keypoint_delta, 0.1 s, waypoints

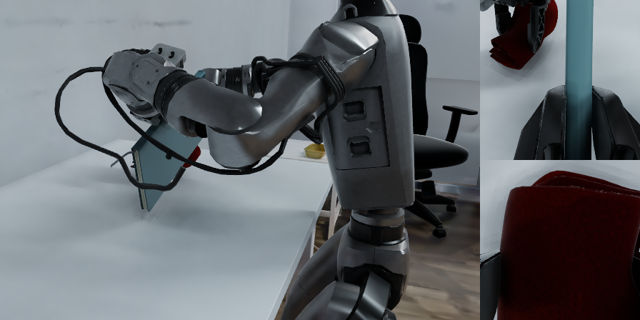R -161 300 988, -40 83 -38, -64 4 76, 62. L -111 163 782, 20 50 84, 92 20 -33, 13. Camera 334, 1 28 96, 100 -3 0

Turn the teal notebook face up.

R499490511455501541515496485 L495493490487479516507493502
